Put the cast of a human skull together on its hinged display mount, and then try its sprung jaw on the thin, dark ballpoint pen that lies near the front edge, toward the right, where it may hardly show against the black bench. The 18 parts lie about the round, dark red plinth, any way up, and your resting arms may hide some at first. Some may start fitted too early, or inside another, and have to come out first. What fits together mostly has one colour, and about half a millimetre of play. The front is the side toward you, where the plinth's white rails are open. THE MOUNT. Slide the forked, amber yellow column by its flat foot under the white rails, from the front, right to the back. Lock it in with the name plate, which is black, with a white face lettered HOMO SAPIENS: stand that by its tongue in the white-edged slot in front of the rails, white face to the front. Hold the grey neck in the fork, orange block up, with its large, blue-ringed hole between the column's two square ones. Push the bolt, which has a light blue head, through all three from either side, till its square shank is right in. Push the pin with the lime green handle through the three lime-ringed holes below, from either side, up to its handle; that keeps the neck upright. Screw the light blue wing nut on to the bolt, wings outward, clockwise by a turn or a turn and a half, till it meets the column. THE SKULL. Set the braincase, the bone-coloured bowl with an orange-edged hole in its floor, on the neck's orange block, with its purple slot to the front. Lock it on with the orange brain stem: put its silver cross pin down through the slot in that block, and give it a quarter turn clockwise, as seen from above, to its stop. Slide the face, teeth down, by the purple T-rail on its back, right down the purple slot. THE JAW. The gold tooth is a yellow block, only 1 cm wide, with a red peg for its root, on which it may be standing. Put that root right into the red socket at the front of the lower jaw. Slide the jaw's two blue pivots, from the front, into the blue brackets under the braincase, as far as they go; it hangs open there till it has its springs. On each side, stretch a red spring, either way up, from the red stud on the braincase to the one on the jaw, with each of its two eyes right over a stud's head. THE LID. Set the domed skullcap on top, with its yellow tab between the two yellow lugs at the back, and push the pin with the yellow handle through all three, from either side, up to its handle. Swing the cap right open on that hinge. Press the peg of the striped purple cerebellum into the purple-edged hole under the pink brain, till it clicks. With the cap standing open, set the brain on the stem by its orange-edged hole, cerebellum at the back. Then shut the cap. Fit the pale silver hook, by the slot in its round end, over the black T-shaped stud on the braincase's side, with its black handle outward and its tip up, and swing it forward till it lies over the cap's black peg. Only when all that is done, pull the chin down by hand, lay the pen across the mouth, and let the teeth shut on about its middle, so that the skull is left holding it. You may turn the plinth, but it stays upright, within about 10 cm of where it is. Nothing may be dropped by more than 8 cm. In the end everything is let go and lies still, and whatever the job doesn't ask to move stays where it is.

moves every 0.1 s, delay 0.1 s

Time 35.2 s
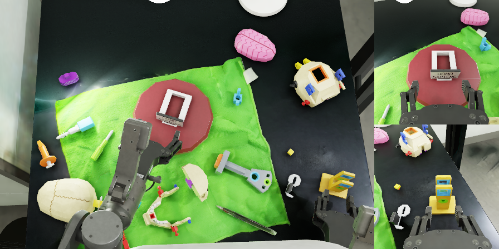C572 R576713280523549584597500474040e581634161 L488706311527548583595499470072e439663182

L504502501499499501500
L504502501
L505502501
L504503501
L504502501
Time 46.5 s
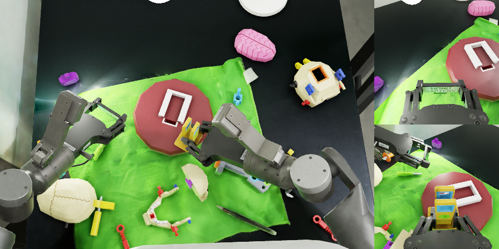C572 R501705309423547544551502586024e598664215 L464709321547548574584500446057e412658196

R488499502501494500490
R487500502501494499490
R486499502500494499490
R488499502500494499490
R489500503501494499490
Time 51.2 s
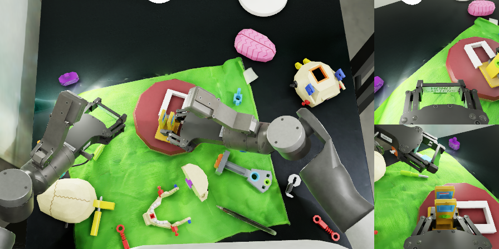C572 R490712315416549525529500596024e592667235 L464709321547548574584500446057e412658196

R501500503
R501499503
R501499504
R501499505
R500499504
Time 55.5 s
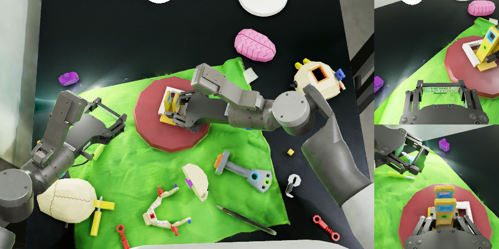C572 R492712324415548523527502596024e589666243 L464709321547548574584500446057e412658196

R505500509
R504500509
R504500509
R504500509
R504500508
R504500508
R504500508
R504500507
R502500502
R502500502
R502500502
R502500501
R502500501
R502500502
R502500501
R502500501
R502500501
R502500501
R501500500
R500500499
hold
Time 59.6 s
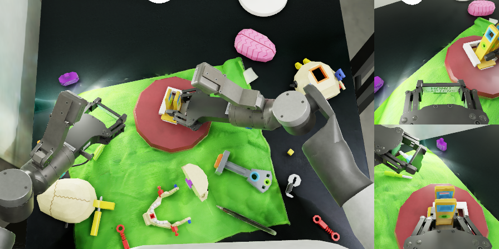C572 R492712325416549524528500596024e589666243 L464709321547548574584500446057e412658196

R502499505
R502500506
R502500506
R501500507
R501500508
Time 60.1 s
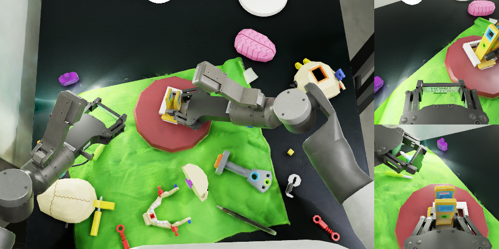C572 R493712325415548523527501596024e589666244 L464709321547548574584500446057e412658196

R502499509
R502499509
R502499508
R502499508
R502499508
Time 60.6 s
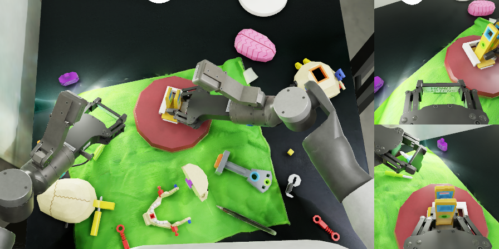C572 R493712326415548522526502596024e589665244 L464709321547548574584500446057e412658196

R502499508
R502499508
R502499508
R502499508
R502499508
R502499508
R502499508
R502499507
R502499507
R502499508
R502499506
R501499504
R501499504
R501499502
R501499500
R500499499
R500499498
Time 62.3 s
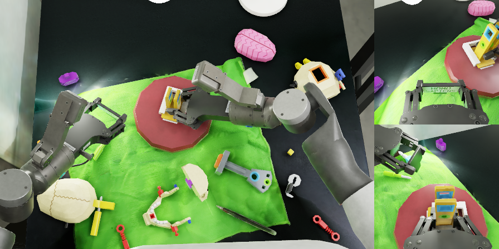C572 R493712326416548524528501596024e589666244 L464709321547548574584500446057e412658196

R500499498
R500499498500499501490
hold
hold
hold
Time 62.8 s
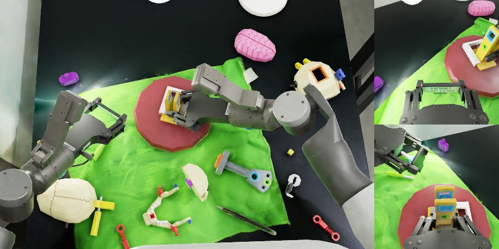C572 R492712325415548523527501596024e589666243 L464709321547548574584500446057e412658196

hold
R500499500
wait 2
R500499501
R500498502
R500498503
R501498503
R502499504
R502500505
R502500506
R501500507
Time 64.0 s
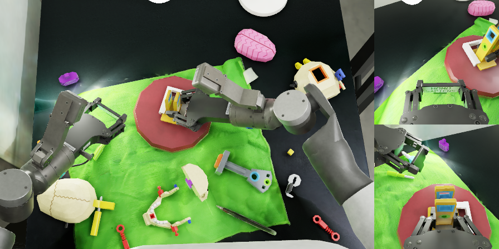C572 R492712325415548522526501597024e589666243 L464709321547548574584500446057e412658196

R500500508
R500499509
R501499509
R502499509
R503499509
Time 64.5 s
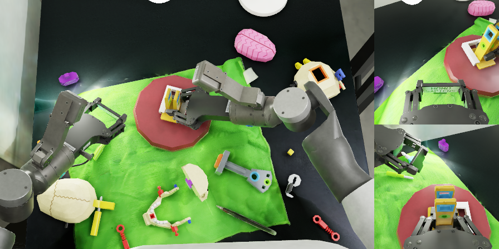C572 R492712325415548522526502597024e589665244 L464709321547548574584500446057e412658196

R503499510
R503499510
R503499510
R502499509
R502499508
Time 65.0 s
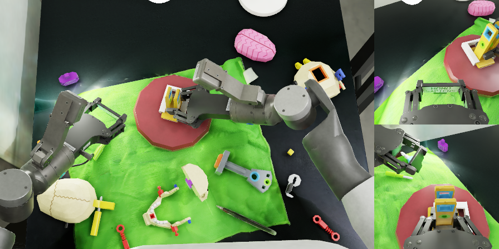C572 R492712326415548521525502597024e589665245 L464709321547548574584500446057e412658196

R502499508
R502499508
R502499508
R502499508
R502499508
R502499508
R502499507
R502499507
R502499507
R502499507
R502499506
R501499504
R501499503
R501499502
R500499500501500500490
R500499499
R500499498
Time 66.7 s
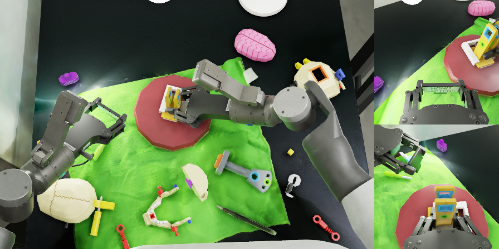C572 R492712326415548523526501596024e589665244 L464709321547548574584500446057e412658196

R499499497
R499499496
R499499497
R499499498
hold
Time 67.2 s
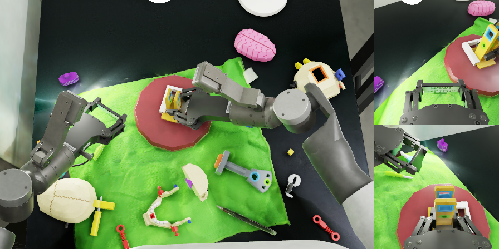C572 R492712325415548523526501596024e589666244 L464709321547548574584500446057e412658196

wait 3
R499499500
R499499501
hold
R500498503
R500498504
R501498505
R502499506
R502500507
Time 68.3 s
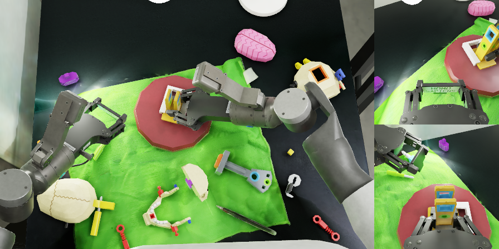C572 R492712325415548522525501597024e589665244 L464709321547548574584500446057e412658196

R501500508
R501500509
R500500510
R500500510
R501499510
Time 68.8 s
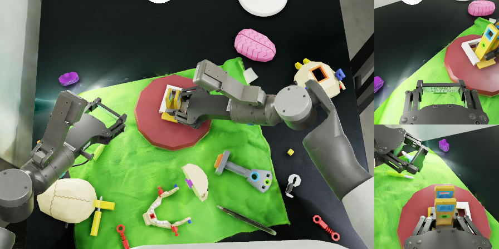C572 R492712326415548521525502597024e589665245 L464709321547548574584500446057e412658196

R502499510
R503499511
R503499510
R502499509
R502499509
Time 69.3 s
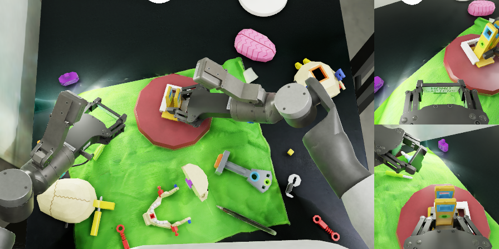C572 R492712327415548520524502597024e589665246 L464709321547548574584500446057e412658196

R502499509
R502499509
R502499509
R502499509
R502499509
R502499509
R502499509
R502499508
R502499508
R502499509
R502499507501501500490
R501499505
R501499504
R501499503
R500499501
R500499500
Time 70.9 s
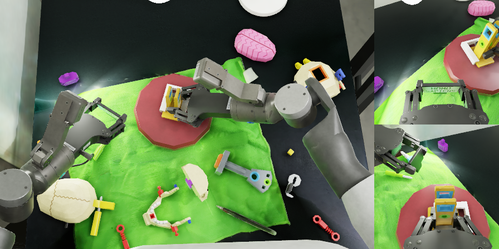C572 R493712327415548521524502597024e589665246 L464709321547548574584500446057e412658196

R500499498500500500490
R499499497
R499499497
hold
hold
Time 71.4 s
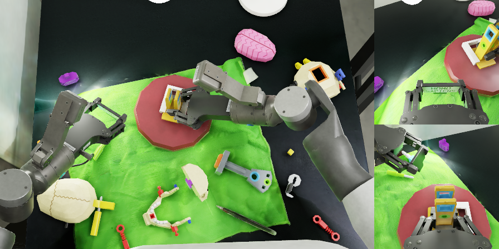C572 R492712325415548521525501597024e589665245 L464709321547548574584500446057e412658196

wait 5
R500499501
R500498502
R500497503
R501498504
R502499505
R502500506
R502500507
R501500508
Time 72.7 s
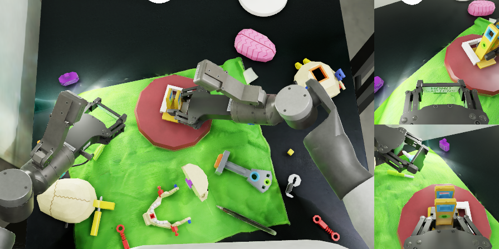C572 R493712326415548520524502597024e589665245 L464709321547548574584500446057e412658196

R500500509
R501500509
R502499509
R503499509
R503499510
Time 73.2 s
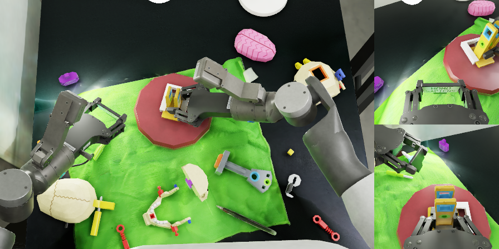C572 R493712327414548520523502597024e589665246 L464709321547548574584500446057e412658196

R503499508
R502499508
R502499507
R502499507
R502499507
R502499507
R502499507
R502499507
R502499507
R502499507
R502499507
R502499506
R502499506
R502499506
R502499504
R501499502
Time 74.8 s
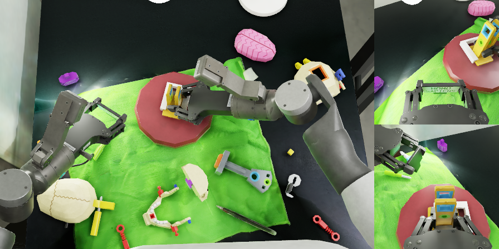C572 R493712328414548520524502597024e588665247 L464709321547548574584500446057e412658196

R501499499501500500490
R500499498
R500499497500499500490
R500500496
R499500494500498500490
R499499493
R499499494
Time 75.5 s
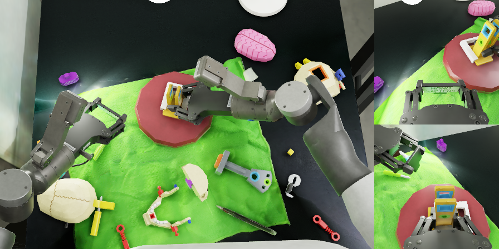C572 R493712328415548521524501597024e589665247 L464709321547548574584500446057e412658196

R499500495
R499500496
R499500496
R499500496
R499500496
R499500497
R499500498
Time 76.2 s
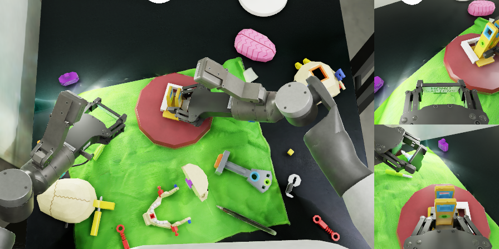C572 R493712327415548520523501597024e589665246 L464709321547548574584500446057e412658196

R499500499
R499500499
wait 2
R500499500500499500514
R500499500500499500508
R502501503500501500506
R507511504499502497500
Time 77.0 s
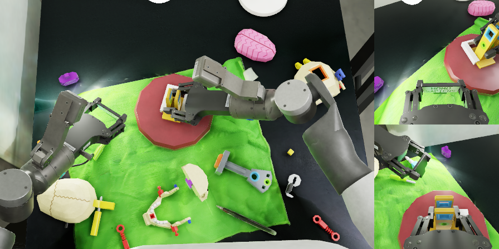C572 R491709326413545518521500598032e589665247 L464709321547548574584500446057e412658196

R506509504
R506507505
R506507504
R506508505
R505507505
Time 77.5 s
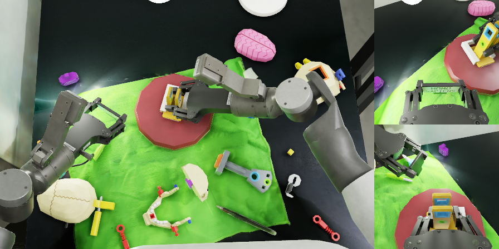C572 R492709328413546519522500598032e588664248 L464709321547548574584500446057e412658196

R505507505
R505507504
R506507504
R506507505
R506507505
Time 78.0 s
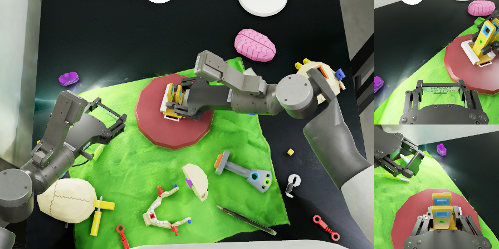C572 R492710330413546519522500598032e588664249 L464709321547548574584500446057e412658196

R505507504
R505506502
R505506502
R505506502
R505506501
R505506501
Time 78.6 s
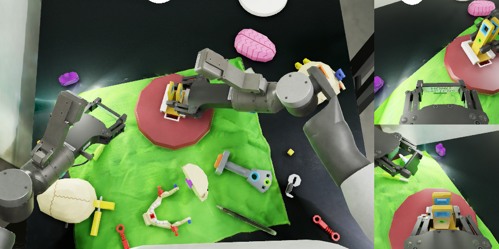C572 R493710330414547519522500598032e588664250 L464709321547548574584500446057e412658196

R504505501
R504505501
R503504501
R503503501
R503503501
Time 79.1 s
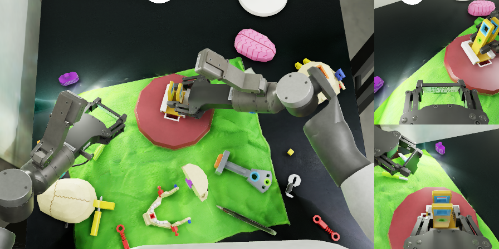C572 R493710330414547519522501598032e588664250 L464709321547548574584500446057e412658196

R502502501
R502502501
R502501501
R501501501
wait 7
R503499499500500500504 L506499500500499500490
R504497497 L512498500500497500490
R503495495 L517497500499496500490
R499493495 L514498499499497500490
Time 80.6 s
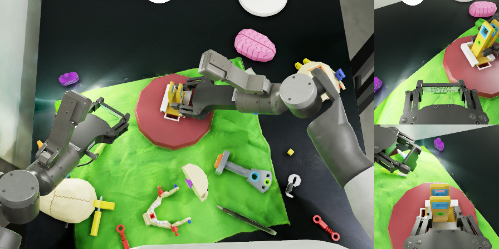C572 R495711330415549520523501597035e589664249 L466708321544548576586500449057e414659195

R501491494 L514497500500497499490
R505489494 L514498500500496500490
R507489494 L517498499500496500490
R505490495 L515498499
R505490494 L514498499499497499490
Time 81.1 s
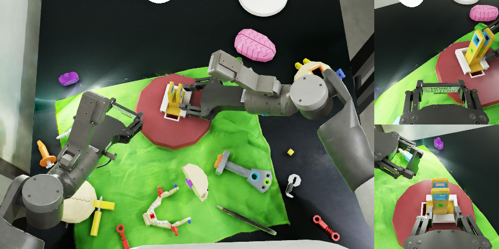C572 R500709329415549520523500597035e593663246 L472707321539548578589501455058e420662194

R506490493499500500500 L514497500499496500490
R507490493499502500500 L518496500500496499490
R504490493 L514497500500497499490
R504493492499503499495 L514497500499497500490
R505494491498506497495 L514497500499496500490
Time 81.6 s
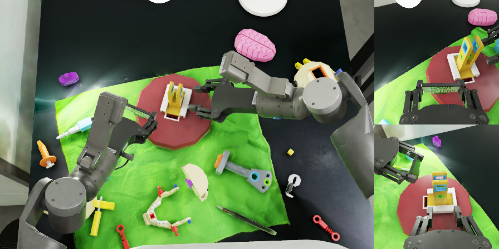C572 R505707327417551523527501596035e597662243 L479707321534550580592500461058e426665193

R504493489498507496500 L518495500500496499490
R502494490499506497500 L514497500500497500490
R502493490499506498500 L514497499500497500490
R504494489497507497500 L514496500499496500490
R504494488497507496500 L517496499499496499490
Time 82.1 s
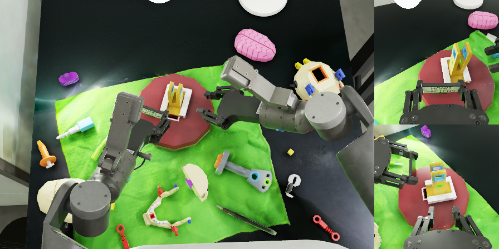C572 R509706325425558532540501592031e600662236 L484706321529550582594501467058e432667193

R501494490498505498500 L514496500500497499490
R502494490498505497500 L514498501500497500490
R504495489496506496500 L514499503500497500490
R504494487496506496500 L516499504500497500490
R501494490497505498500 L512499504500497500490
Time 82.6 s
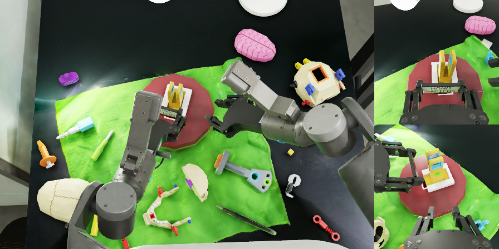C572 R515706320437568538553503585031e601663230 L491704321523551583596500473058e440669193

R500495489497504497500e494504492 L509505502
R502496487495504495500 L504512502
R502495486495504495500 L503515502
R499494490497503497500 L503511501
R498495489496501497500 L502505500e494501505
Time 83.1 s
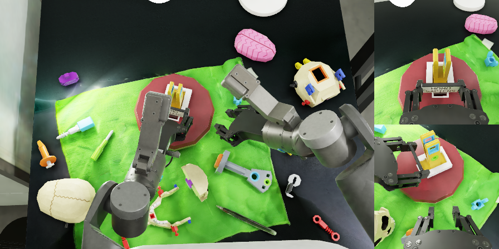C572 R519707316448577538561503579031e600664227 L494708322521551584597500475058e444669195

R500497487494500495500 Le493501505
R500497486494499494500
R498496489496499496500
R498498489496497495500
R501500487495495492500
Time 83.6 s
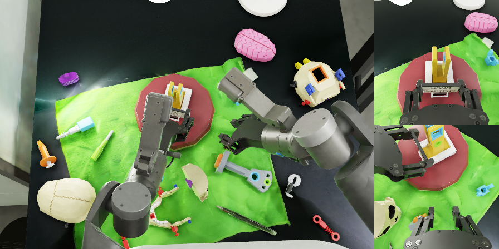C572 R522707310457585531564504577031e603660233 L495709322521551583597500475058e442670196

R504502484494494490500e527458553
R504502488495496492500e516469537 Le494501504
R501502490497495493500 Le494501505
R497502488496493494500
R498502488496493494500
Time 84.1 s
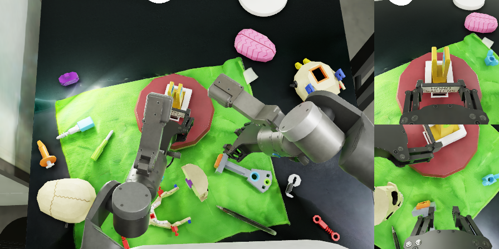C572 R524709305468592521559502581031e613646251 L495709322521551584597500475058e441670197

R499501490497494495500
R498500491497496497500
R497501492498496497500e498486517
R497501491498495496500e496485519
R497501491497495496500
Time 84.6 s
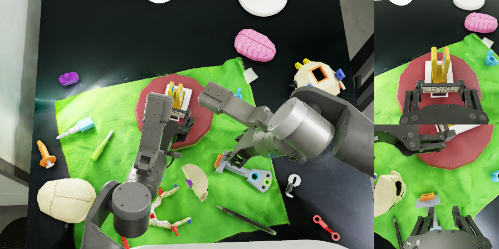C572 R525710302475596514553501585031e614638261 L495709322521551583597500475058e440670197

R496501491497495497500
R495501491498495498500
R495501491498495498500 Le495500504
R495500491497496498500e494487514 Le495500504
R496500492498497498500e494487514
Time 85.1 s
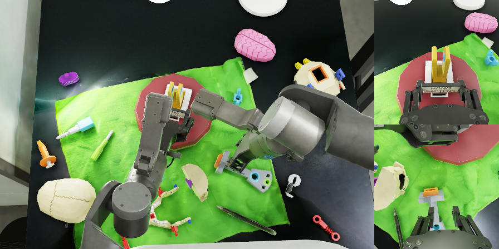C572 R526711299481598510548501588031e612633268 L495709322521551583597500475058e440670197

R496500494499496498500
R495501492498496498500
R495501491498496498500
R495500491498496498500e493485514
R496500492498496498500e493482515
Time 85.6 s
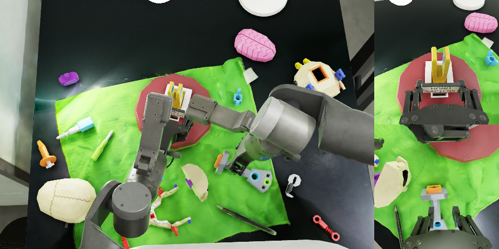C572 R526712297486599507544500590031e609629272 L495709322521551584597500475058e439670198

R497500494498496498500
R497501492498497498500
R496501491498497498500
R496501491498496499500e491483513
R495500493498497500500e493482512
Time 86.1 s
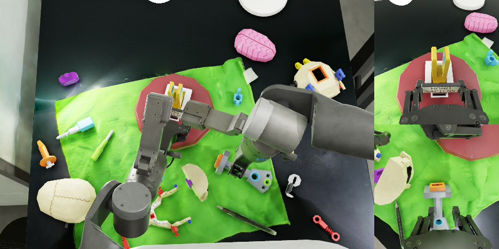C572 R526712296490599505540499592031e607625276 L495709322521551583597500475058e439670198

R498499496
R496500494
R496500494
R496499494
R497499496
